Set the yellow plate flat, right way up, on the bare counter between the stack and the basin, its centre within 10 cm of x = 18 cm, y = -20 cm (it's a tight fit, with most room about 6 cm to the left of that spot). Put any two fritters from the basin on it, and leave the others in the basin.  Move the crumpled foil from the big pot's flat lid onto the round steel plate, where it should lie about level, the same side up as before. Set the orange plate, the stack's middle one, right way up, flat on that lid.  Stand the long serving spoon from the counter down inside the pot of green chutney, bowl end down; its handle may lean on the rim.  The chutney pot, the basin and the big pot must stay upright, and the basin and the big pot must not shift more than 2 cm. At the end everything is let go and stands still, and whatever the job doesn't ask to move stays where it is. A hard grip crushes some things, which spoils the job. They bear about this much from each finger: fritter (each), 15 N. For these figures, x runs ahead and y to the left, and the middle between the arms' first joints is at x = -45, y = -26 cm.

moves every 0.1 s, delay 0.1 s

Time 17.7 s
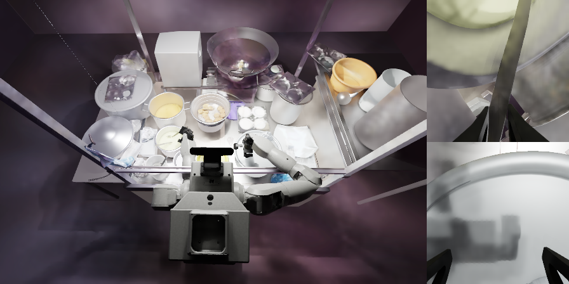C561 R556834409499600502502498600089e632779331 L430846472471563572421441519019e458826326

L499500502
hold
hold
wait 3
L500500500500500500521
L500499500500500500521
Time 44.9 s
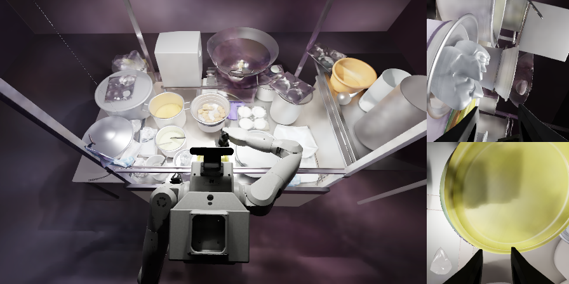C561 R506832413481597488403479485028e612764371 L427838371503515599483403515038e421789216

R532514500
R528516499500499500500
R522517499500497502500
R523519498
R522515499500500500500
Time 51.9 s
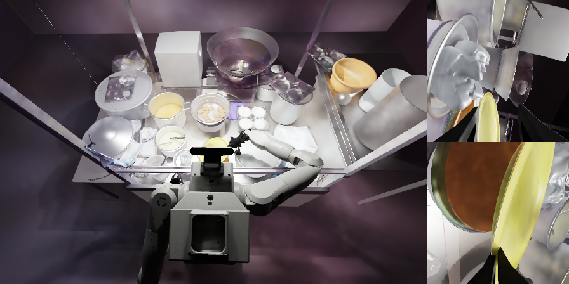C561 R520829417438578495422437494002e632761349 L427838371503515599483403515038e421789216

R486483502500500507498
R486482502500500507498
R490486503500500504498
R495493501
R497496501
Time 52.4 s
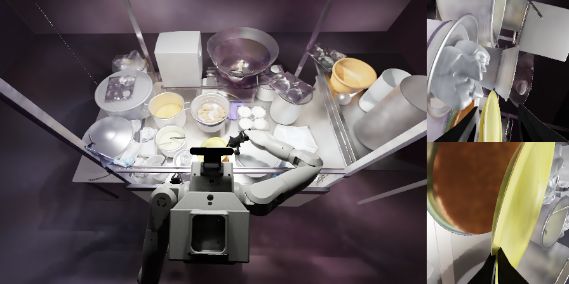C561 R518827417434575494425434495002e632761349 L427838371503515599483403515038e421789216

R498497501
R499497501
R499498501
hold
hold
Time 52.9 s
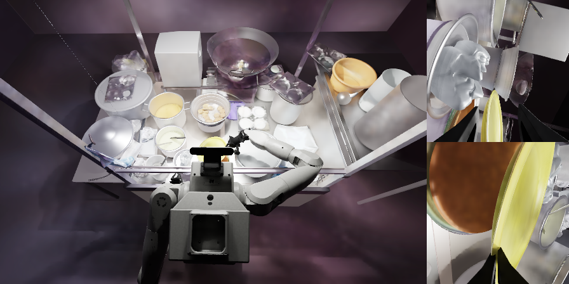C561 R517826417434575495425434494002e632761350 L427838371503515599483403515038e421789216

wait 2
R495499505500503500498
R490499510499505499498
R483498518499508497498
R477497524498511496498
R472498527497513496498
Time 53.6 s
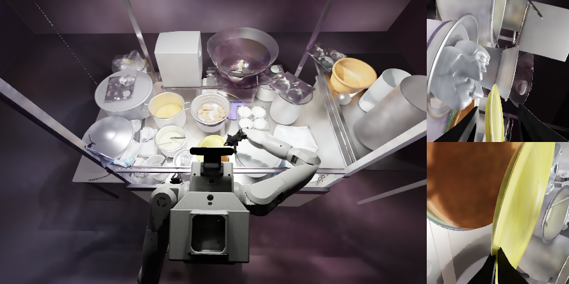C561 R513825422435576499424435503002e629762353 L427838371503515599483403515038e421789216

R470499526496513496498
R477500519497509496498
R479504514495509496498
R480509514492513495498
R488520516490514495498
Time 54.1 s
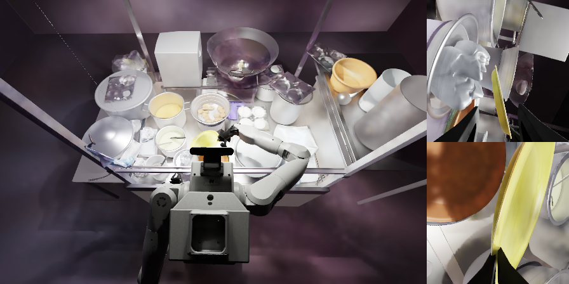C561 R501826432441581505423442525002e619764364 L427838371503515599483403515038e421789216

R491525512489512497498
R497533514490510496498
R500538515492508496498
R501526510496504498498
R496523511498501499498
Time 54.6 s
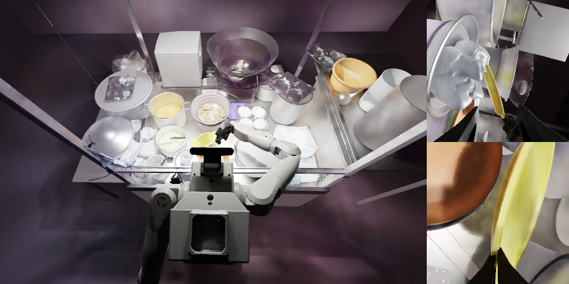C561 R498837441446584504427451547002e609769371 L427838371503515599483403515038e421789216

R494525517499501499498
R496519515
R493519513501498499498
R492524517501495499498
R497521515501497498498
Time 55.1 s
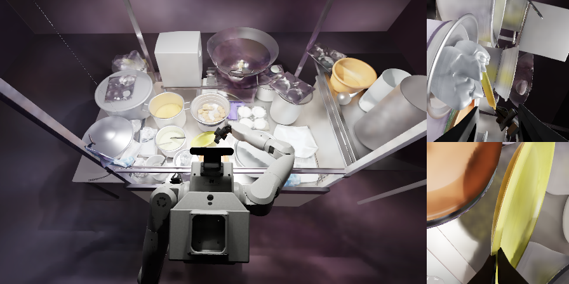C561 R496846448447584503426451547002e602773374 L427838371503515599483403515038e421789216

R491519509502494500498
R488521508503492500498
R494519509502495499498
R490514505503494500498
R489512505504493501498
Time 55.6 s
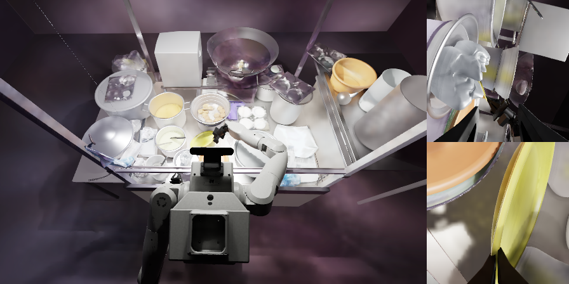C561 R492855453447585502422450537002e592776378 L427838371503515599483403515038e421789216

R492514505503494500498
R494509502502496500498
R497508502502496501498
R500510503502495501498
R501511503502495500498
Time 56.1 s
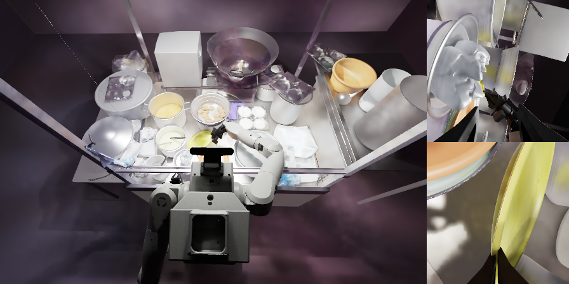C561 R488858456445583501420446526002e587777380 L427838371503515599483403515038e421789216

R500510502502495500498
R499509502502496501498
R499509503502496501498
R501507502501497500498
R502505501
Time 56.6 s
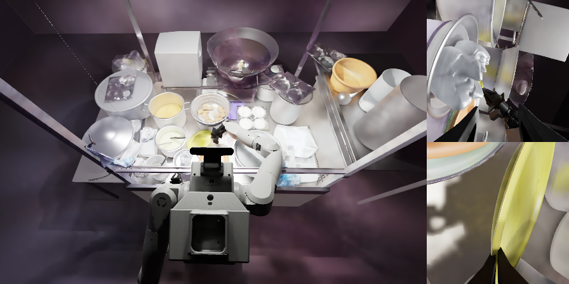C561 R488861458443582500419444518002e584778380 L427838371503515599483403515038e421789216

R502504500e500505497
R502504499e500505497
R502504499
R503504499
R502502500
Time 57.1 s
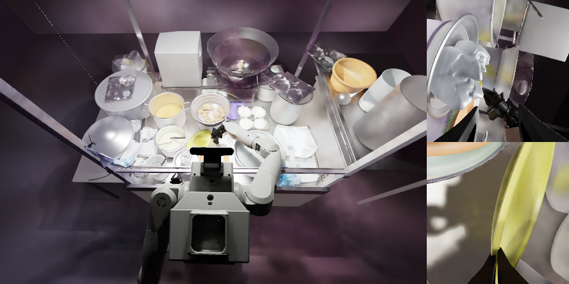C561 R488862458443582500419444517002e584779380 L427838371503515599483403515038e421789216

hold
hold
hold
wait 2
R500503501501499500498
R500506502
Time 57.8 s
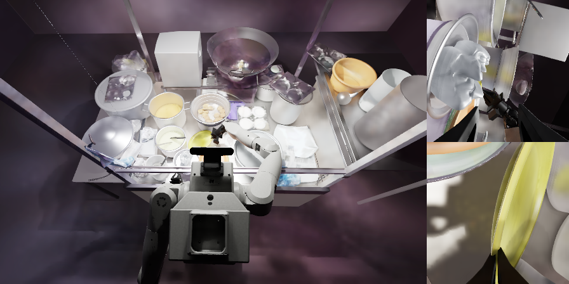C561 R488862458444583500419444517002e583779380 L427838371503515599483403515038e421789216

R499511504502498501498
R499515505503497501498
R502520506503496500498
R504524507503496499498
R505527507503496499498
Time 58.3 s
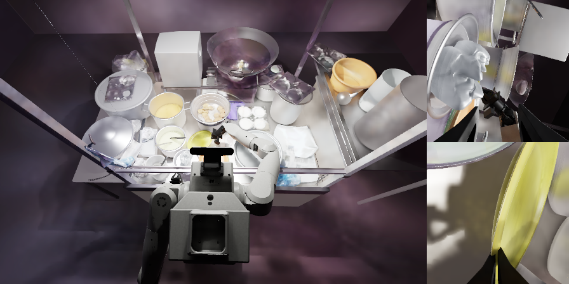C561 R488867460440580499420441510002e579781380 L427838371503515599483403515038e421789216

R505529506503495498498
R505527505503495497497
R503523505502496497497
R502518504502497498496
R501512503502498498496
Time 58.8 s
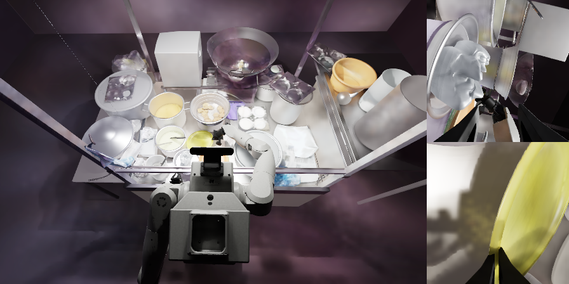C561 R489877463440580497420440501004e571783381 L427838371503515599483403515038e421789216

R501511503502499498496
R501511503502498498496
R501512504502498498496
R500511503502498497496e485508497
R500511503502498497496e485508497
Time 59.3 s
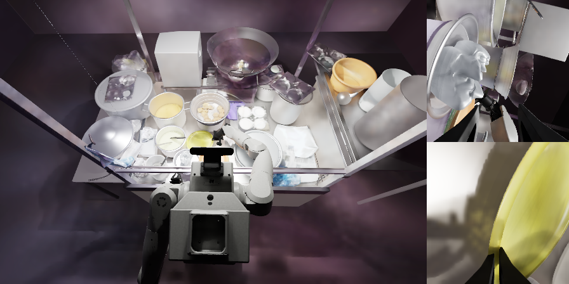C561 R489881464440580497420440497005e566785382 L427838371503515599483403515038e421789216

R500513501
R500510501
R501506501
R501504501
R501504501
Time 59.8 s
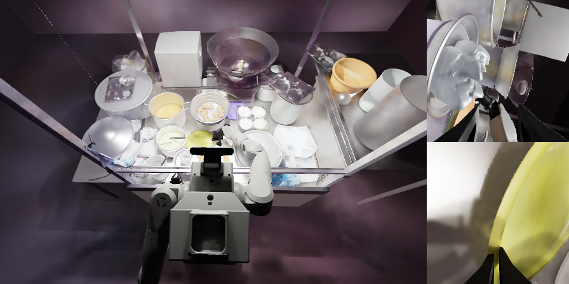C561 R489883465441580496420441496005e562786381 L427838371503515599483403515038e421789216

R501503500
R501503500
R502503501
R502502501
hold
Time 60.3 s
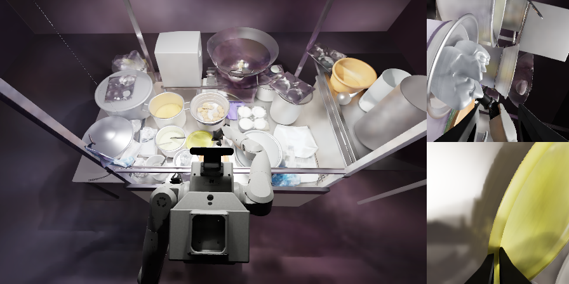C561 R489884465441581497419441496005e561787381 L427838371503515599483403515038e421789216

hold
hold
R501501500500499500522
R501501500500500500522
R499499499499500501517
R497496499
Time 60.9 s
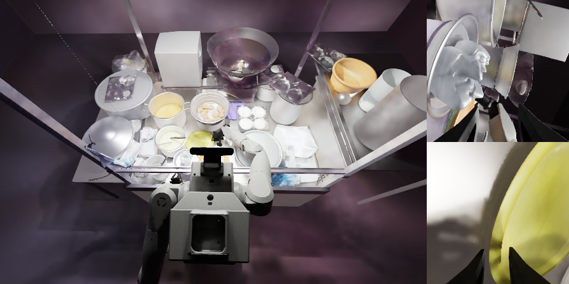C561 R490886465444583497417444495025e561787381 L427838371503515599483403515038e421789216

R498497499
hold
hold
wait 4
R504495500
R508490499
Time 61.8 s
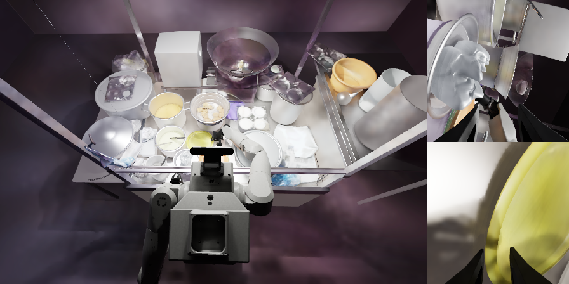C561 R489885465443582497418442495026e562786381 L427838371503515599483403515038e421789216

R518483496500502499500
R526478495500504497500
R528474491498510494500
R526475487496515490500
R515478484494516490500
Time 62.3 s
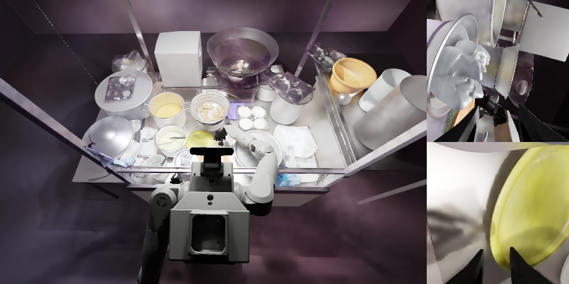C561 R497876461448585499415448504026e577784379 L427838371503515599483403515038e421789216

R506482483492515490500e521490498
R498487485492514491500e508492502
R496489489493513490500
R494486493493514490500
R493486494493514490500
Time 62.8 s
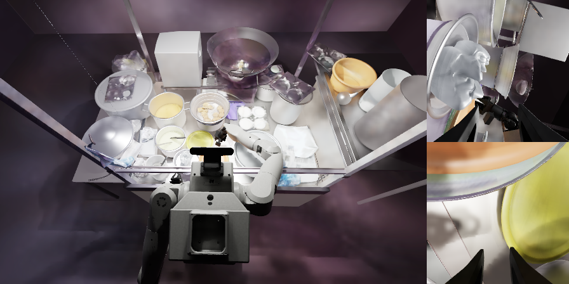C561 R499869454464593498412467535026e585781378 L427838371503515599483403515038e421789216

R490487494493513491500
R488489492492513491500
R488489492492514490500
R488489492492514490500
R488489493492513491500
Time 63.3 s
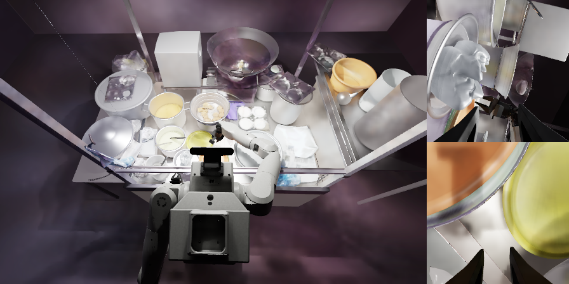C561 R497864450480598491421489560026e580780381 L427838371503515599483403515038e421789216

R489489493492514491500
R491490494492514490500
R491490493492514490500
R490490493492514490500
R489490493492514490500
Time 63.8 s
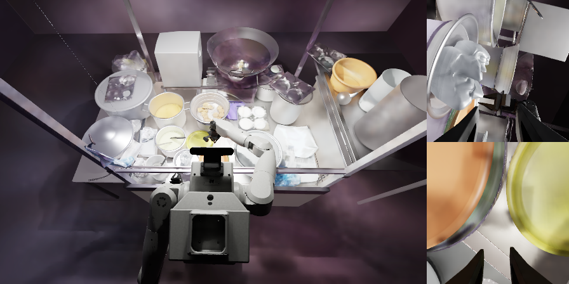C561 R493859446493598479438512578026e571779384 L427838371503515599483403515038e421789216

R490490494493514490500
R490489494493514490500
R490489493492514490500e479485511
R490490493492514490500e479484512
R491487495492514489500
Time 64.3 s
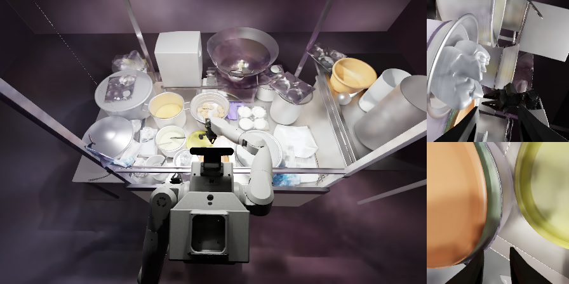C561 R489855442503594465464534587026e562776388 L427838371503515599483403515038e421789216

R489486497493514490500
R492497495495509494500
R496506493498504497500
R500510491498502498500e499499501
R502511492e501499501
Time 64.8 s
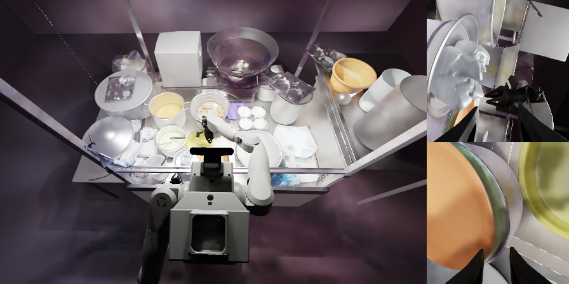C561 R485852440507590456482544588026e555773390 L427838371503515599483403515038e421789216

R501507496499501499500
R500504498500502499500
R499504497
R499505496500501499500
R499503497
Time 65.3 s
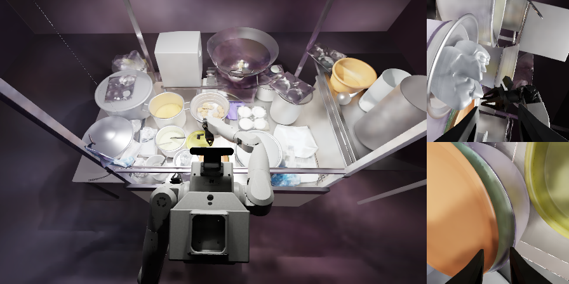C561 R486856438507589454485546587026e555773390 L427838371503515599483403515038e421789216

R499503498
R499502498
R499501498
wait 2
R501505496
R502509494
R503513492
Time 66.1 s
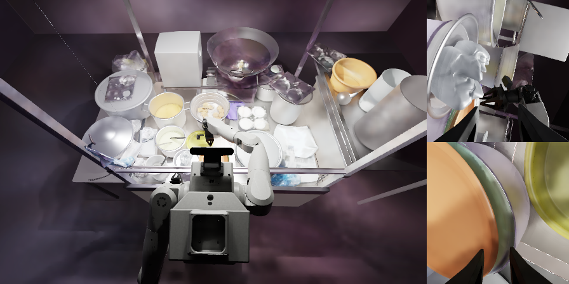C561 R486857437507589455485546588026e555774390 L427838371503515599483403515038e421789216

R504513492
R505511493
R504509495
R504507497
R503507496
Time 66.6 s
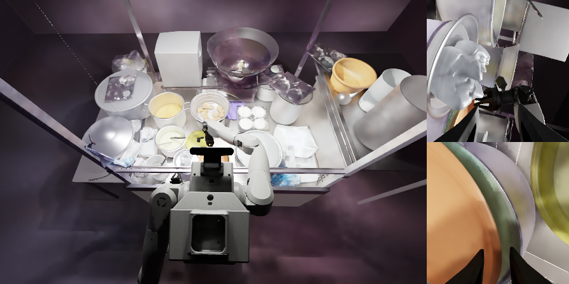C561 R486862434507589454485546587026e556777388 L427838371503515599483403515038e421789216

R503508496
R503508496
R503506497
R503503499499500500474
R503501501500500500474
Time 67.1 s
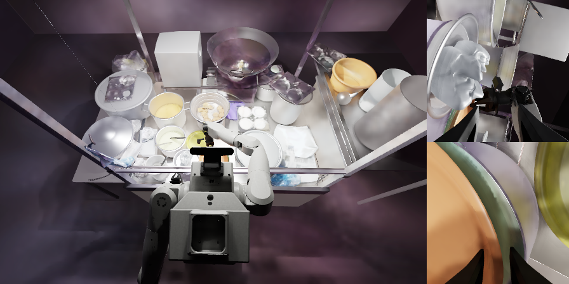C561 R486865432507588454485547587021e556778387 L427838371503515599483403515038e421789216

R502500501500500500485
R502501503501500500485
R503501503501500500485
R502501502
R502501502
R502501502
R501501502
R501501502
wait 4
R501496501
R501492500
R501484500
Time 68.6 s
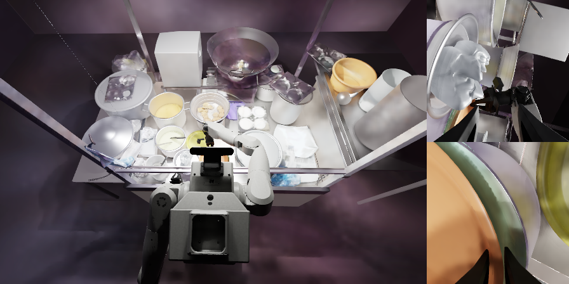C561 R486864432507588454485547587015e557778388 L427838371503515599483403515038e421789216

R501478499
R500465496
R500455494
R501449492499499500488
R501447493499498500490
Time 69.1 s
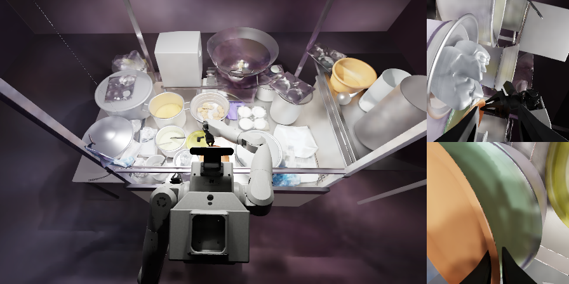C561 R488852430508589455484546587009e564772390 L427838371503515599483403515038e421789216

R502443493501498501492e521461513
R502440494502498501493e522455513
R506436498504498501495
R508435502505498502500
R505458498
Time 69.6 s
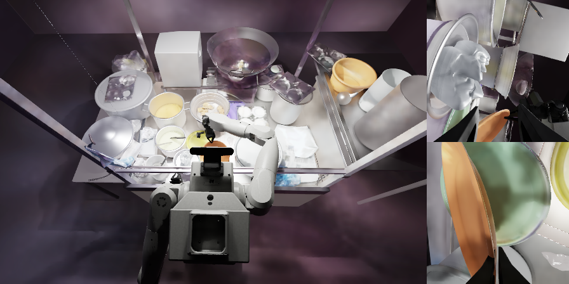C561 R490827429509592463479538590004e574756394 L427838371503515599483403515038e421789216

R502481494e505485503
R498496492496501499497e498493502
R497499488495500499497
R494494491496500500497
R494492491496501500497
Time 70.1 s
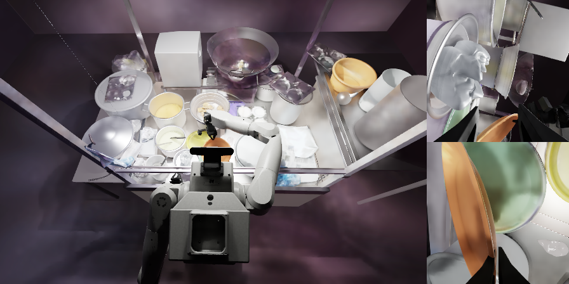C561 R492821430509593465478536591004e578750395 L427838371503515599483403515038e421789216

R496495495
R498497496
R499499498
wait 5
R507496500501501500497
R514492501501502500497
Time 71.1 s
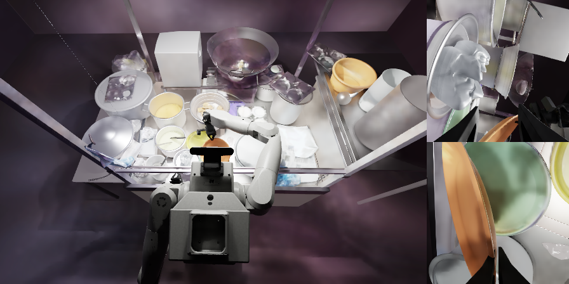C561 R491819428509592462479539590004e579749395 L427838371503515599483403515038e421789216

R527486503502504501497
R536482507503506501497e536479492
R529486507503505500497e528480494
R528485509504505500497
R527483506504505501497
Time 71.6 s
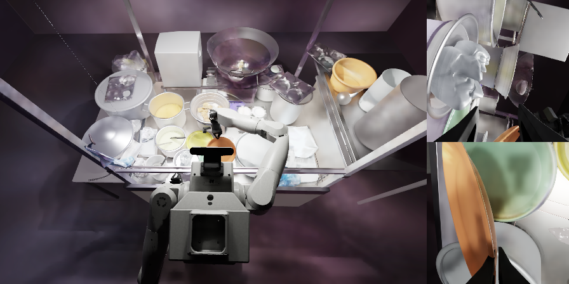C561 R502813429506593465484536592004e590743392 L427838371503515599483403515038e421789216

R534482501502505501497
R529489504502505500497
R529490506502505500497e524485490
R531489503503505500497e526484488
R536484503503506500497
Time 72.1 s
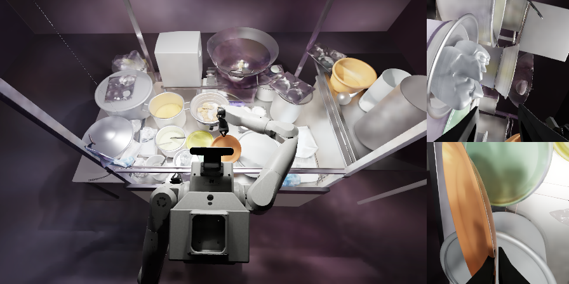C561 R514807429503594467491533594004e601738387 L427838371503515599483403515038e421789216

R528488506503506500497
R529493506502506500497
R532494503502506500497
R537493502501507501497
R531495505501506500497
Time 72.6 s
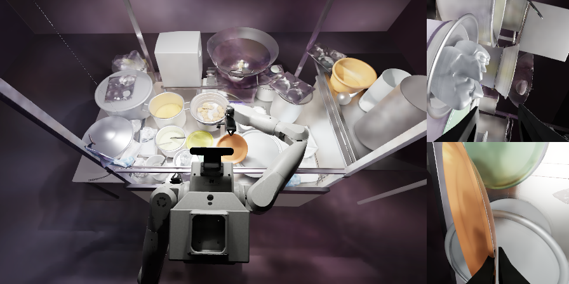C561 R528803429500595470499530595004e612734380 L427838371503515599483403515038e421789216

R531497505501506500497
R532498503501506500497
R538498501501507500497
R531499503501506500497
R531500504501506500497
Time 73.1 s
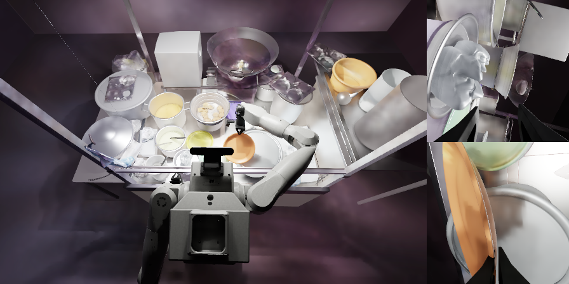C561 R543801430497596471509530595004e621733372 L427838371503515599483403515038e421789216

R532500503501506500497
R538500503500507500497
R531500502500506500497
R531500503501506500497
R533500502501507500497
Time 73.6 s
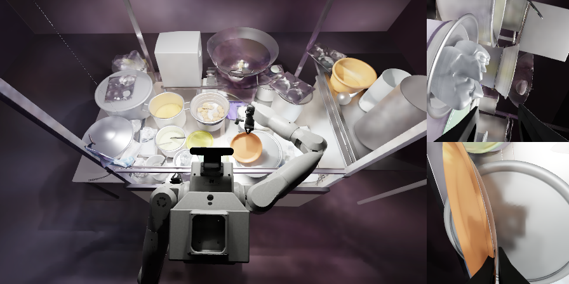C561 R557801430494596471519529594004e629733364 L427838371503515599483403515038e421789216

R540501502500508500497
R531501502500506500497
R530504504500506500497e510508486
R531509504500506500497e509510486
R537514503499507500497
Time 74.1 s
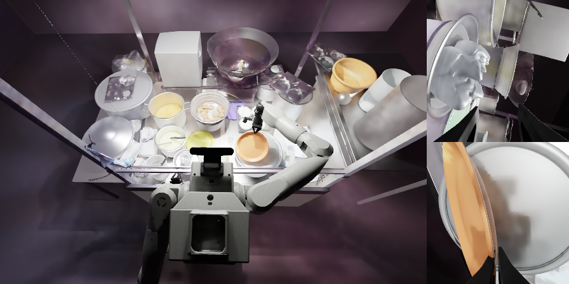C561 R571800432491596473528529592003e634733357 L427838371503515599483403515038e421789216

R531515500499505500497
R525520503498505500497
R521525506498505501497
R522530508497505501497
R516523504498503500497
